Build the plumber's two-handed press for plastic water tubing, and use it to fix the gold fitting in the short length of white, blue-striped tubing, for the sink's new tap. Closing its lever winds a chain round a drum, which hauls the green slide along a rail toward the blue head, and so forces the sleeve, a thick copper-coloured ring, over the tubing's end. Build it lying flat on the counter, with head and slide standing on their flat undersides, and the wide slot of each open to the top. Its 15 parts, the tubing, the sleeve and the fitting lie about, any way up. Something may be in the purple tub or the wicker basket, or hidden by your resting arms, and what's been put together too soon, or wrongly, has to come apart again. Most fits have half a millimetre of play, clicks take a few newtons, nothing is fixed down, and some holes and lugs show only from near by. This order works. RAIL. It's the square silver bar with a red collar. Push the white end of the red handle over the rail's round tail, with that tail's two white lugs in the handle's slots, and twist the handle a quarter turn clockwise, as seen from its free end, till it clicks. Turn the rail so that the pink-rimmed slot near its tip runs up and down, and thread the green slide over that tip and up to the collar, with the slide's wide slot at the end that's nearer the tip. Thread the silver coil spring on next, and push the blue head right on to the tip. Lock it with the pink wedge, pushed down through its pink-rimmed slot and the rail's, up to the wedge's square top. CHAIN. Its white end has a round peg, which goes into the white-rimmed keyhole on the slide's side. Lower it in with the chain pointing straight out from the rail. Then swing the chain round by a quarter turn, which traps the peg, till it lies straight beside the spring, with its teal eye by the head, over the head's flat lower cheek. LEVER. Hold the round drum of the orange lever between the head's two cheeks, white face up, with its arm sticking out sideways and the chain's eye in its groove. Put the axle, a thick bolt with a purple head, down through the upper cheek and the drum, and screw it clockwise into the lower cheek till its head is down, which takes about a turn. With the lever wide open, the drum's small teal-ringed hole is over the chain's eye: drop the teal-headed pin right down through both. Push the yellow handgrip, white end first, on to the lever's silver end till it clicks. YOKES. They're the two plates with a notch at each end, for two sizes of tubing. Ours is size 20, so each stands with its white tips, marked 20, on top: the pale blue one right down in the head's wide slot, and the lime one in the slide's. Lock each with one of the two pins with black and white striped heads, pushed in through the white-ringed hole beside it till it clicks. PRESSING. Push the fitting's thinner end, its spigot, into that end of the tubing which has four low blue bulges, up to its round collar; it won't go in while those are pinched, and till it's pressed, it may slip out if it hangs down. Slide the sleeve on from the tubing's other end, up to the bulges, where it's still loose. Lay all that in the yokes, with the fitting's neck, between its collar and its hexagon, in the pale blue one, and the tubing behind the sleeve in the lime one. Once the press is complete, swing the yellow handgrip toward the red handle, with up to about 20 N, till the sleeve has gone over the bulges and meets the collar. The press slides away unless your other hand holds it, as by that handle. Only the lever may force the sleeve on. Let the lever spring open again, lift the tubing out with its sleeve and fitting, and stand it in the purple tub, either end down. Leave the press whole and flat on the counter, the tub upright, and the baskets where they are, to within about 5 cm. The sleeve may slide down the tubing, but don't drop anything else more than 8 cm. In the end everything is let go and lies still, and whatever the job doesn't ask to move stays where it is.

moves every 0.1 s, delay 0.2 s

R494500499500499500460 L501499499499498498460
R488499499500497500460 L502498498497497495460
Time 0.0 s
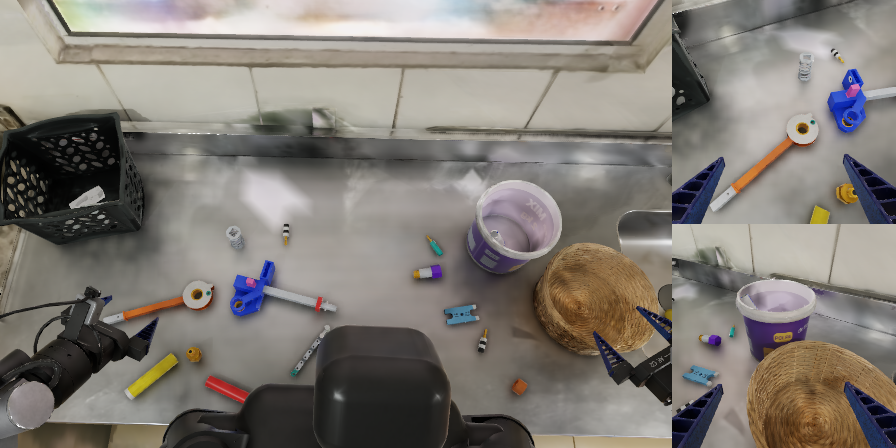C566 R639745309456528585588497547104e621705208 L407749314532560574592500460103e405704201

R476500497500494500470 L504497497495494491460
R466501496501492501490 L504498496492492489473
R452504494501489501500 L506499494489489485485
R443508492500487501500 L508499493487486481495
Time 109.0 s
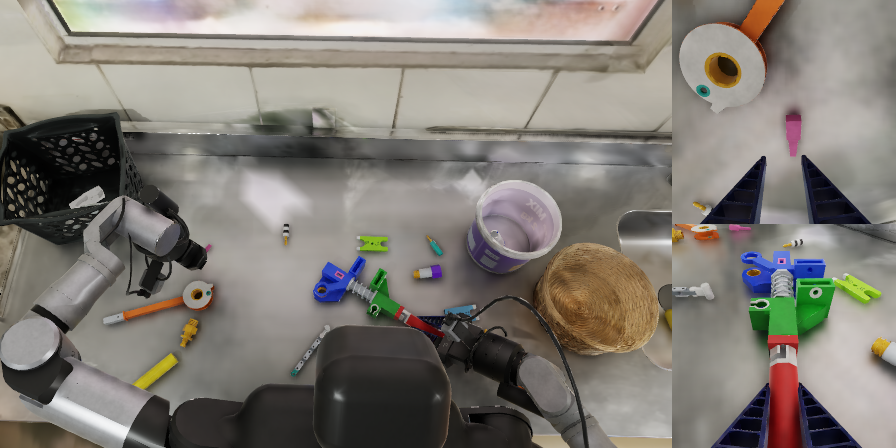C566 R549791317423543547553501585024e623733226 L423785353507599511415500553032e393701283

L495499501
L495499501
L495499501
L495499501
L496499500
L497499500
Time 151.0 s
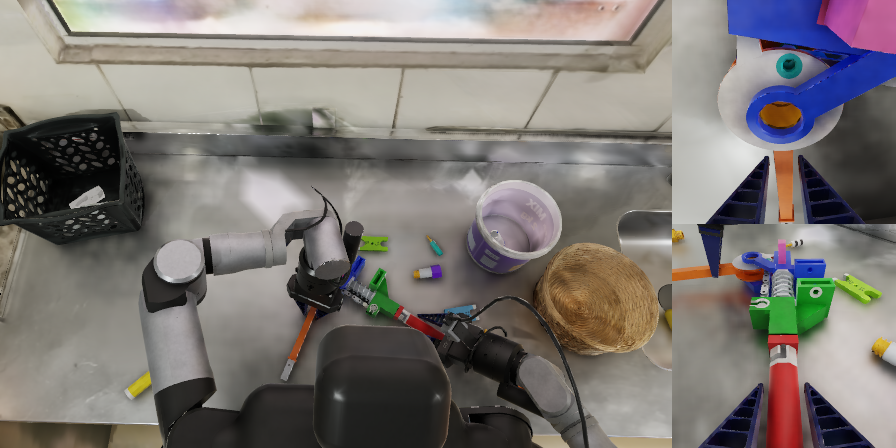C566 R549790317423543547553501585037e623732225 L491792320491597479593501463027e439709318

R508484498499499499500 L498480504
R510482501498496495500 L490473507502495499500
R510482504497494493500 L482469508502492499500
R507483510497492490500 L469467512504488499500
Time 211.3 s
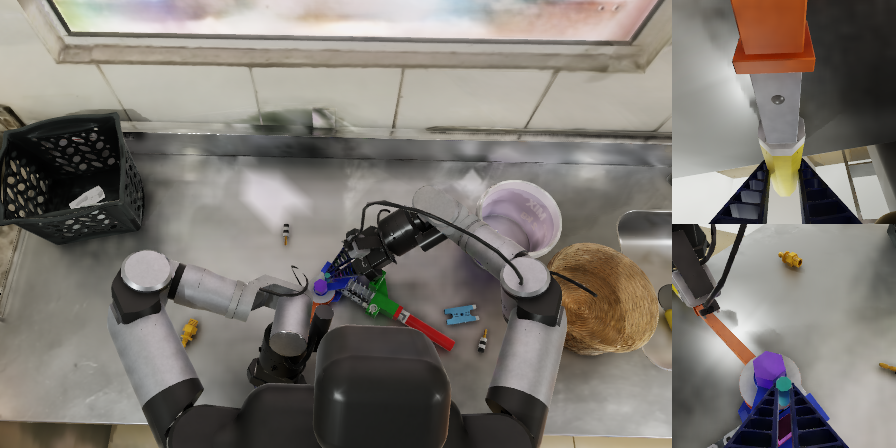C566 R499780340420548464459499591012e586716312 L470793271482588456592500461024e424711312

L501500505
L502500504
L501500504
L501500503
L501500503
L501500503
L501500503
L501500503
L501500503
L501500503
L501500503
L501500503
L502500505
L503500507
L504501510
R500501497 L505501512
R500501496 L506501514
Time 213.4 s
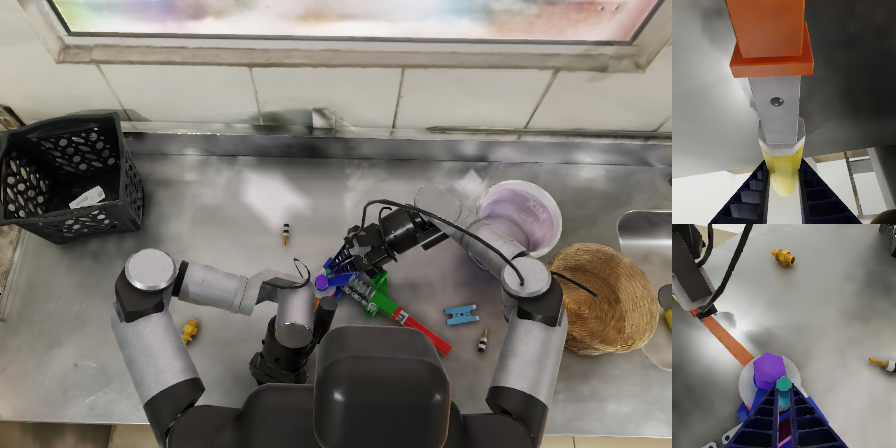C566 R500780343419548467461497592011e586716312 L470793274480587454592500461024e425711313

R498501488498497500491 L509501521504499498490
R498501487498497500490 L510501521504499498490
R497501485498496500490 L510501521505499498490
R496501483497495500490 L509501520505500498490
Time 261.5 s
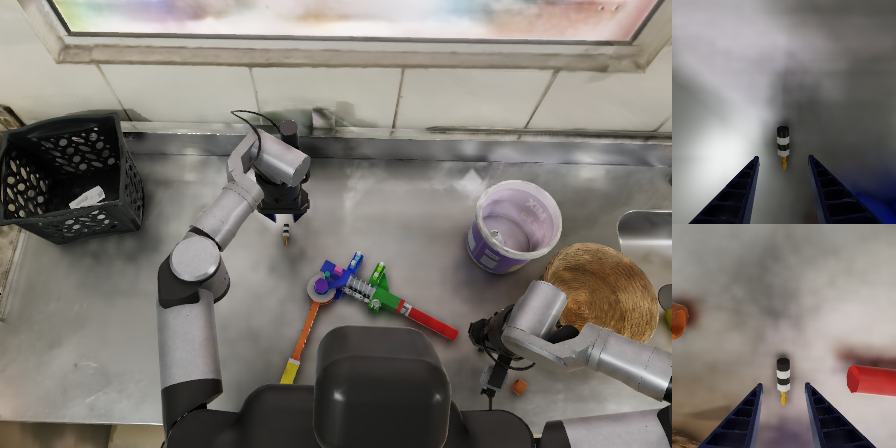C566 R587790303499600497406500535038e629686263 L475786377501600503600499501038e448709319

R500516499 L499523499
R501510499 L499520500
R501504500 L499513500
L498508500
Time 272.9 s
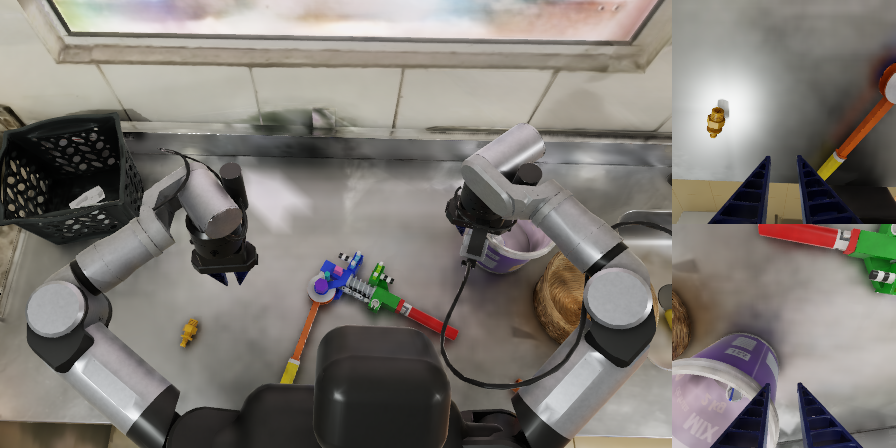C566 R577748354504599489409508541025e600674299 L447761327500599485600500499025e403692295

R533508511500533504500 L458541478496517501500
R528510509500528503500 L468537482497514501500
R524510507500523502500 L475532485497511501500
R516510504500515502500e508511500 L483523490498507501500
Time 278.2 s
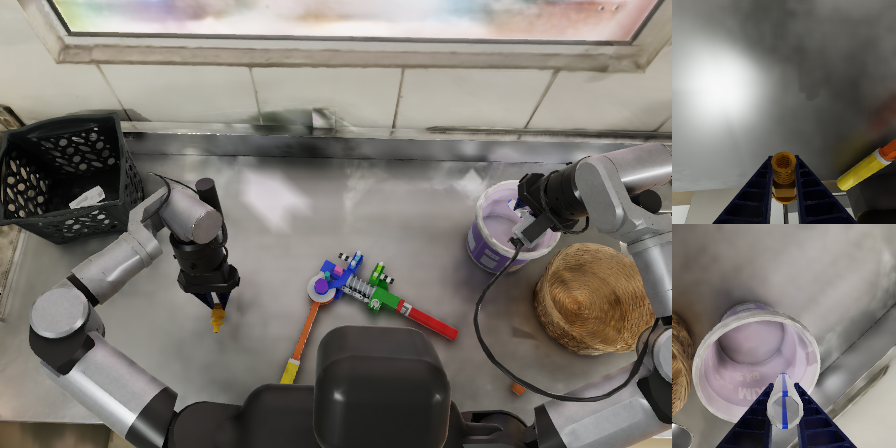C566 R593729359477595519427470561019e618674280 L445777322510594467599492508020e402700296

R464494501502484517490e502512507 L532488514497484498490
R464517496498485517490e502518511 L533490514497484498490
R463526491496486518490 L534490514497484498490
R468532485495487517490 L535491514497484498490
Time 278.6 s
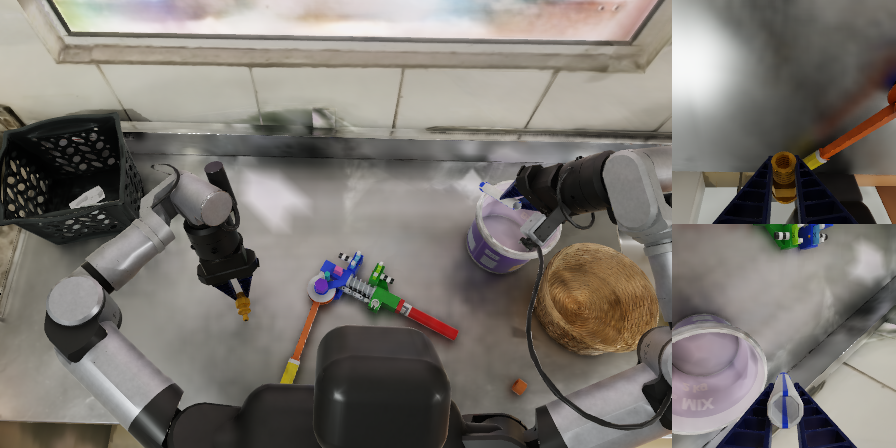C566 R580724359452586517425450542019e619677280 L458772326520591465594492532020e407702301

R469531482495487518490 L534492514497484498490
R472530476495488519490 L535494513497484498490
R473529473495488519490 L535495513497484498490
R476526468497488519490 L535495513497484498490
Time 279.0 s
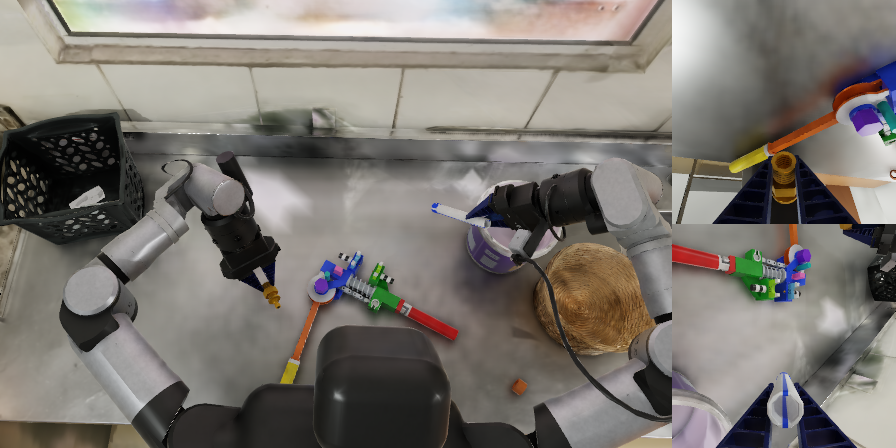C566 R567737352429570501433433532019e621685282 L472770331530589466583493555020e412703306

R477523464498489520490 L535496513497484498490
R480519461498490520490 L536497512497484498490
R482516461498491519490 L536498511497485498490
R486510465499493516490 L535499510497485498490
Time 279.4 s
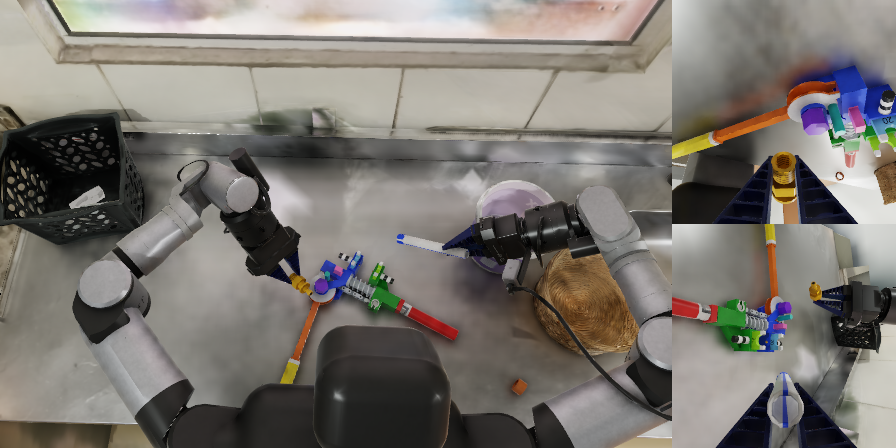C566 R557747339413548486450416523019e624694282 L487769336540587470567495574020e416704308

R489506470499494514490 L535499510497485498490
R493502480500496510490 L534500508497486498490
R495502487500498506490 L534501508498487498490
R497499494500499503490 L528501506498489499490
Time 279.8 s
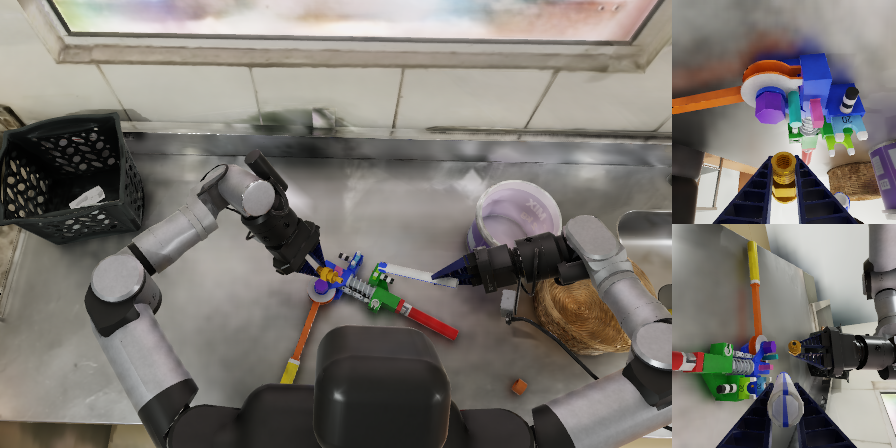C566 R552751327407530478466408520019e625699280 L501769339548584476548497588020e420706311

R498498498 L523500504498492499490
R499497500 L516500503499495499490
R499497501 L511500503500497499490
R499497501 L505499502
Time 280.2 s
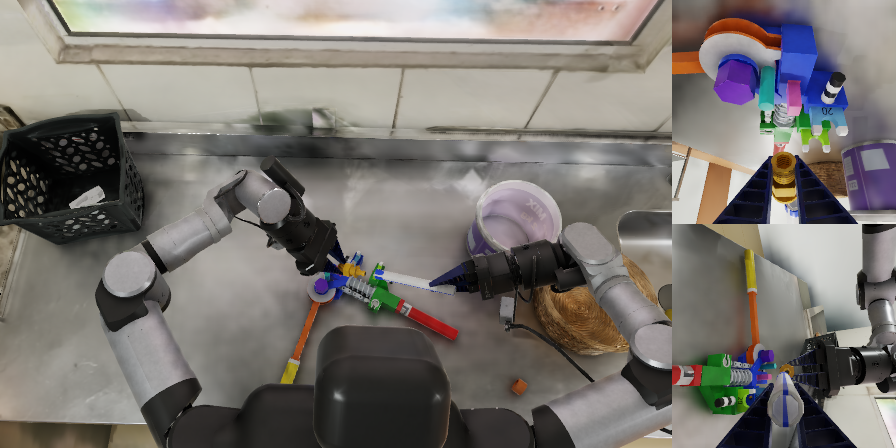C566 R552751325407528478467408519019e625701280 L510770341552583480536500593020e423707312

R499497500 L502498500
R499498500 L501498500
L501498501
L501498502
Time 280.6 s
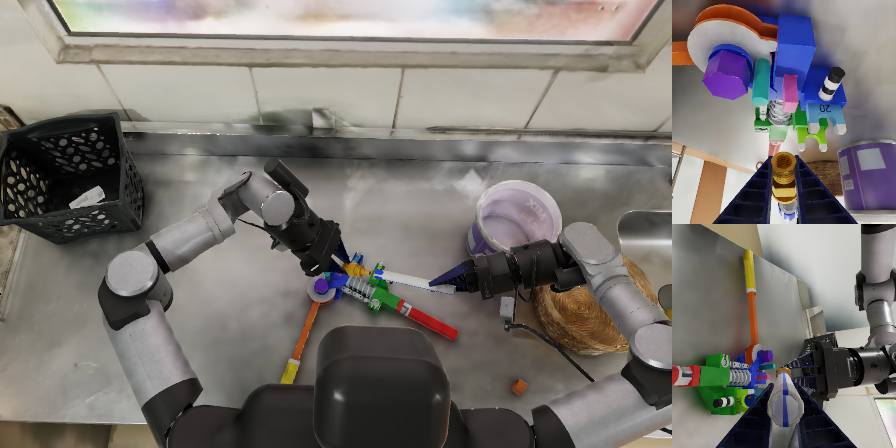C566 R551751325407528477468407519019e625701280 L511771341553583480535500594020e424707313

L501498502
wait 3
L502499500
L504499499
L506498499500501499490
L508497498500502498490
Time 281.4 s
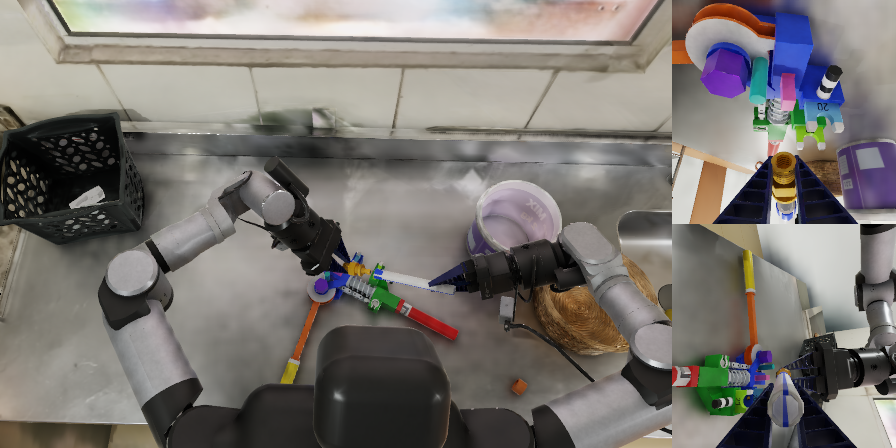C566 R551751325407528477468407519019e625701280 L512770342553583481535499594020e424707313

L507497498
L506498498
L505498498
L506497498
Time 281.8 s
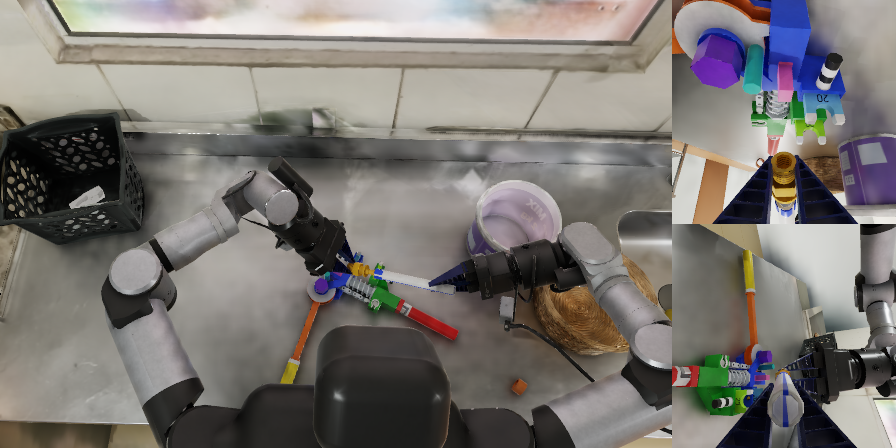C566 R551751325407528477468407519019e625701280 L514769341554582480536499593020e425707313

L504498498
L504499498
L502499499
hold
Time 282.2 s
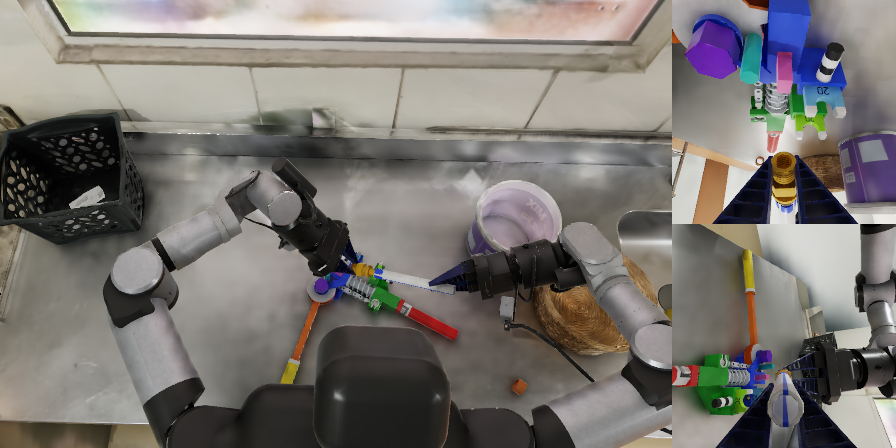C566 R551751325407528478468407519019e625700280 L516768340554582480536499593020e426707314

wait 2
L502499498
L504499498
L507498498
L508497497
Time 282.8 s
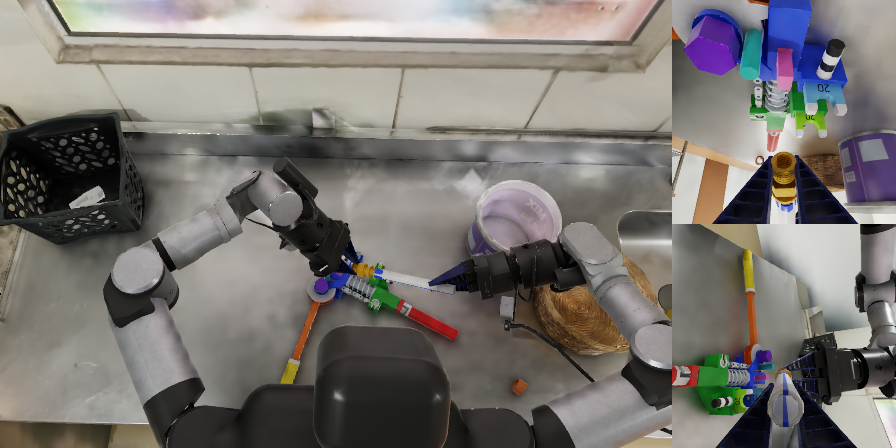C566 R551751325407528478468407519019e625700280 L517768340554582480536499593020e426706314

L506497497
L505498498
L503499499
L502499499
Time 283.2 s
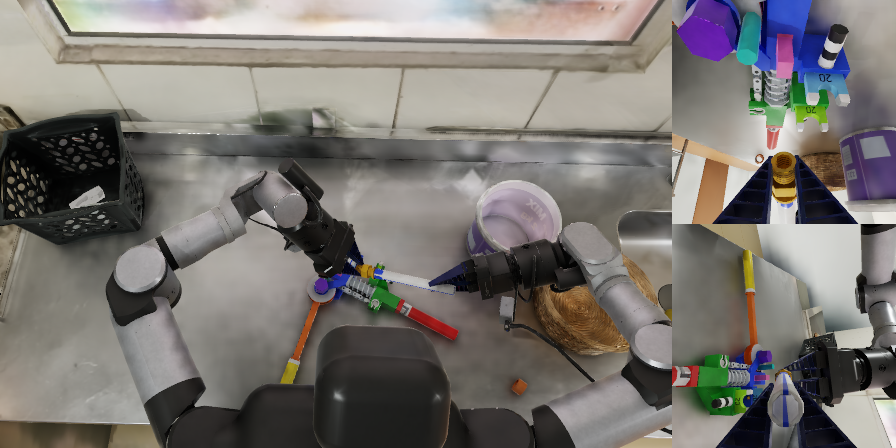C566 R551751325407528477468407519019e625700280 L519767339554582480536499593020e427706314

L502499499
L502499499
L502499499
L502500499
L502500499
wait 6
R500500500500500500534
R500500500500500500534
R500500500500500500527
R500500500500500500507 L498500502
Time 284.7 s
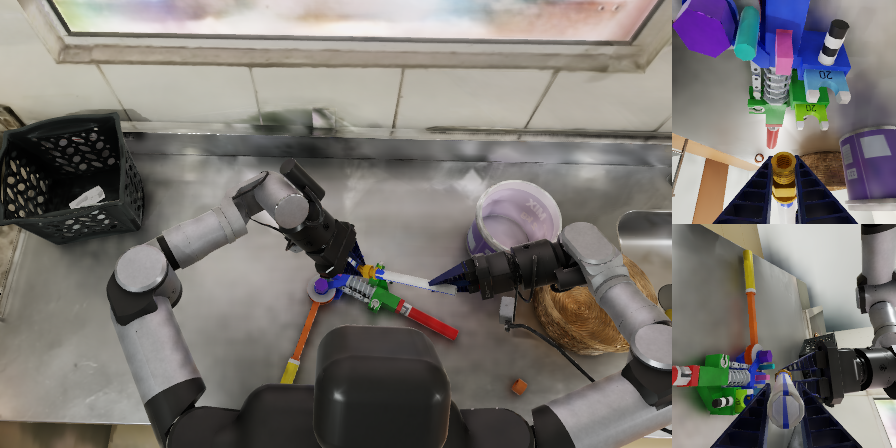C566 R551751325407528477468407519045e625700280 L520767338554582480537499593020e427706314

L498500502
L498500501
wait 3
R503498498
R506497497
R512494493
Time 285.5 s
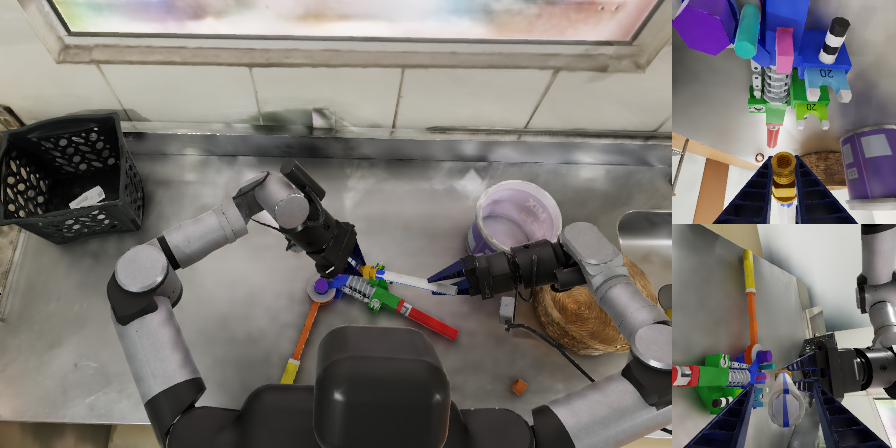C566 R551750325407528477468407519052e626700279 L519767339554582480536499593020e427706314

R516493489
R519493481500498498500
R520495475499496497500
R520501465498493493500
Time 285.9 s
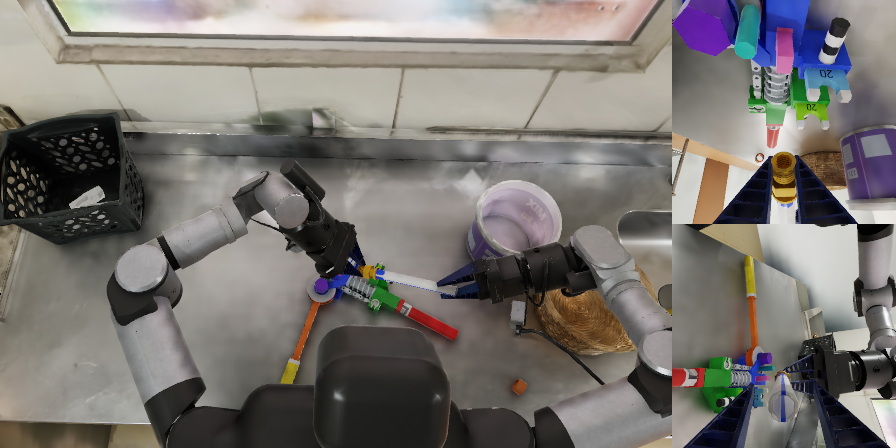C566 R557748320407529477467407519052e627697275 L519767339554582480536499593020e427706314

R518507458498490490500
R516514450498484487500 L499500501
R516520445498481484500 L498501501501500501490
R517522447499480482500 L496501502501501503490
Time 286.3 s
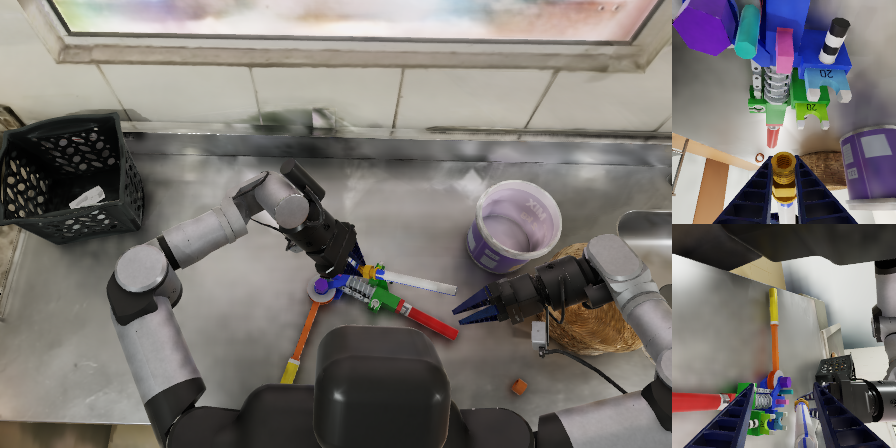C566 R564751303417540462452414515052e629692269 L519767339554582480536499593020e428706314

R519523450500480482500 L495501503502502504490
R520522458501480483500 L493502504502502505490
R523521464501481484500 L491503503502502506490
R525519472503482485500 L489503504503503507490
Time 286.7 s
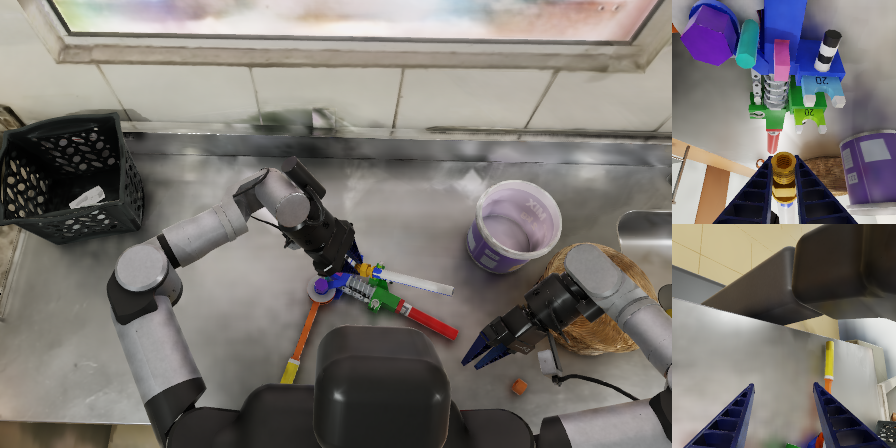C566 R572761283444558441429430498052e629688266 L517767340549585481538498593020e428704315

R528519477504482485500 L489503505503503507490
R531520484507480484500 L489503505503503507490
R534521489508479483500 L489503505503503508490
R533521497510477483500 L489503505503503507490
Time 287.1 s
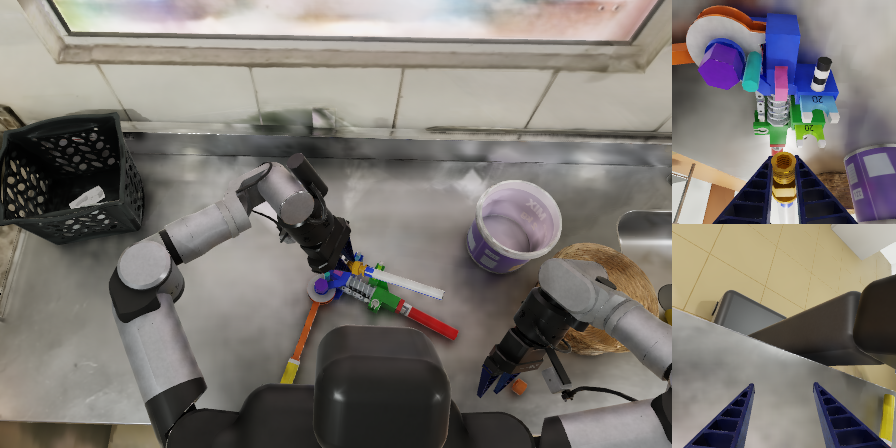C566 R582768274472570435419446477052e629686266 L512768342541589483541498591020e430702315

R533521503511476482500 L490502505503503507490
R529519511513476484500 L491503504502502506490
R525517516513477486500 L494502503502502505490
R518514518511481489500 L495502502501501503490
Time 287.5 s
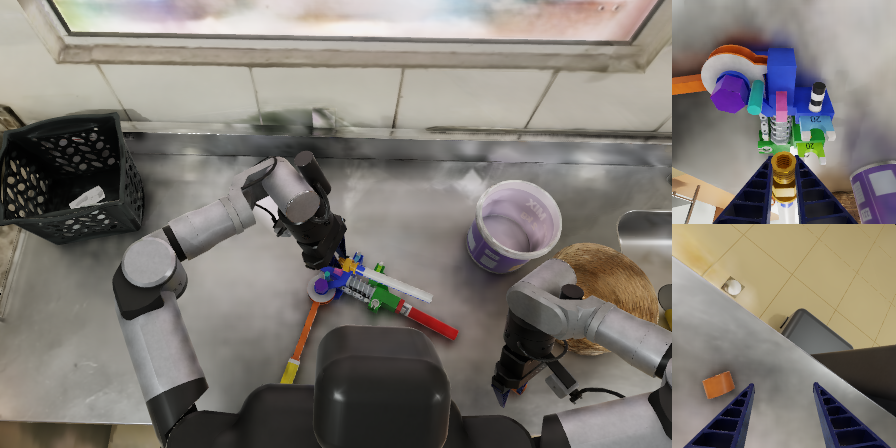C566 R598778275518583447423478440052e627686270 L508769344531594486545499590020e432699316

R513511516509484491500 L498501501501501502490
R508508512507489494500
R504505508504493496500
R502502505502497498500
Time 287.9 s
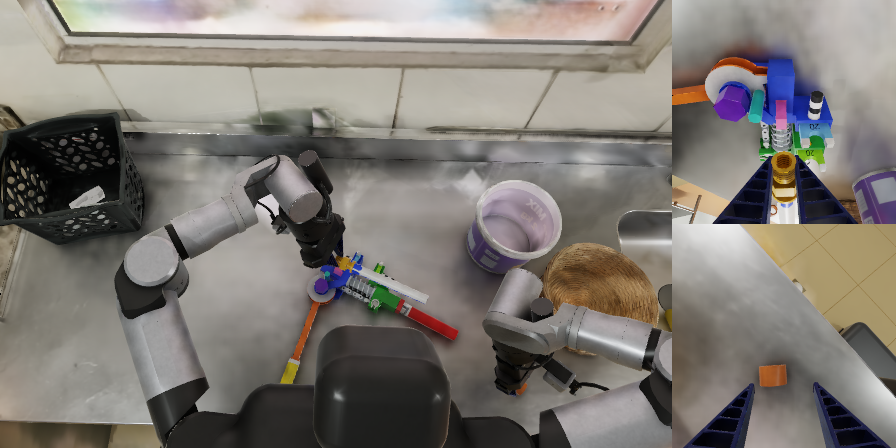C566 R604783282539585465437498422052e626687274 L506770346528595488545498589020e433698316

hold
hold
hold
hold
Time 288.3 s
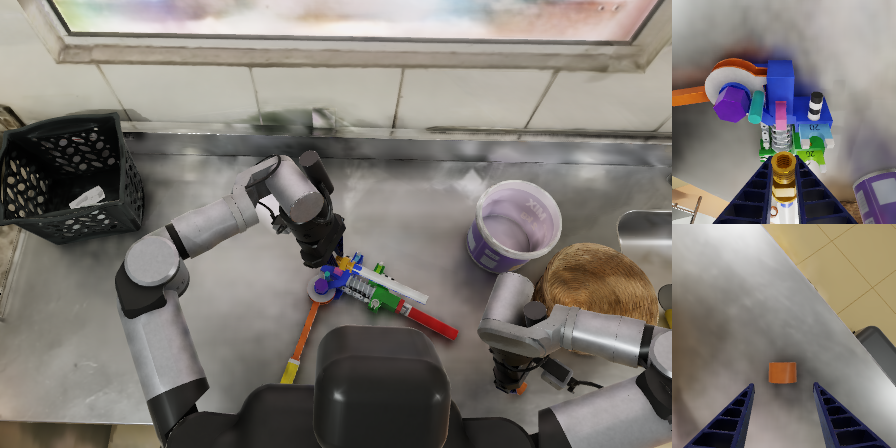C566 R604784283542585468439500421052e625688276 L506770345527595487546499589020e433698316

R502504499
R503508498
R504515496500501500500
R505520496500502500500
R505520495
R504518495
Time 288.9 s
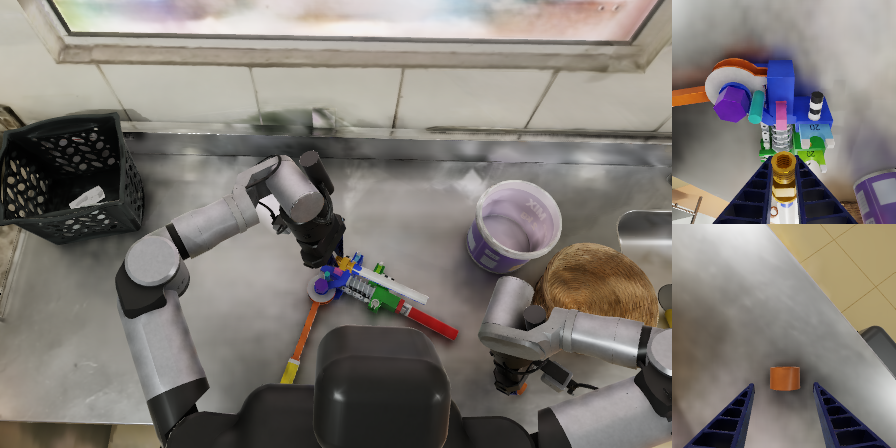C566 R606789283542585468438501421052e625689276 L506770345527595487546499589020e433698316

R502512496
R501507498
R501503500
hold
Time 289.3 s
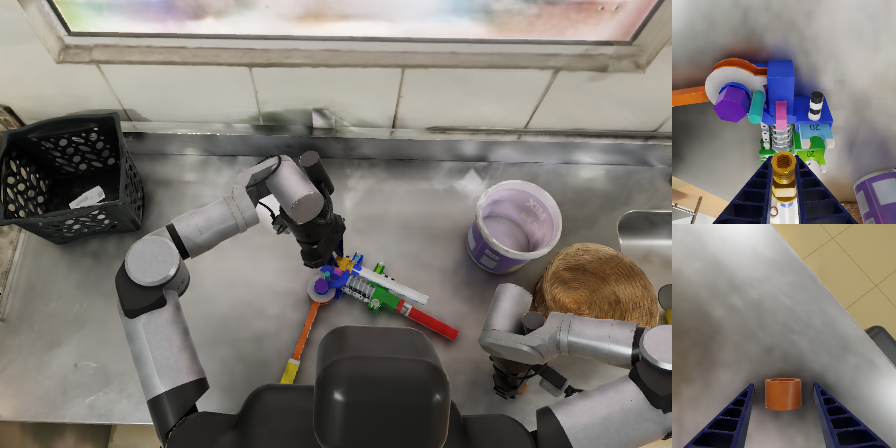C566 R607794281542585468438500422052e626691277 L506770345527595487546499589020e433698316

hold
hold
R500501500500500500460
R500501500500500500460
R500501500500500500463
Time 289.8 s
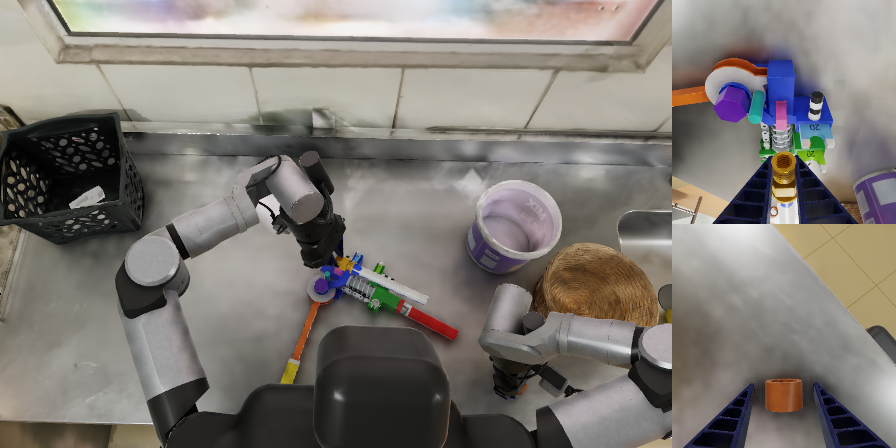C566 R607794281542585467438500422038e625691277 L506770345527595487546499589020e433698316

R500500500500500500473
R500500500500500500473
R500500500500500500473
hold
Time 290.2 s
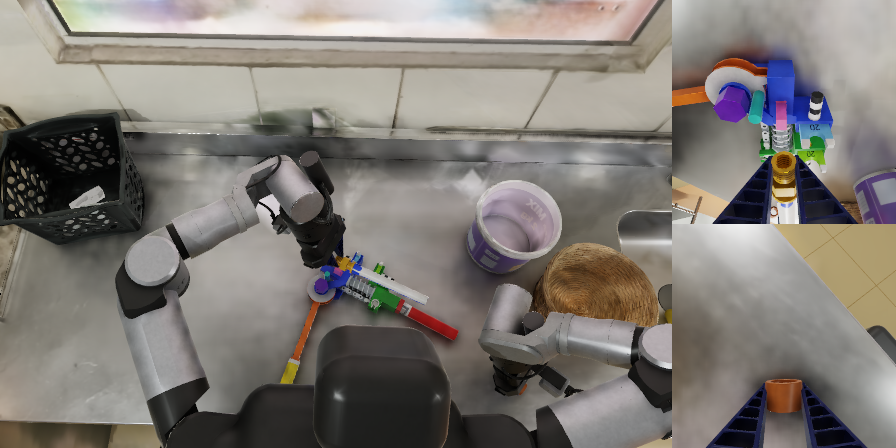C566 R607794281542585467438500422029e626691277 L506770345527595487546499589020e433698316

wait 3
R500497500
R500493500
R499486500500502500490
R498482501500503500490
R495480502502509499490
R493478501503514499490
R490481502504520498490
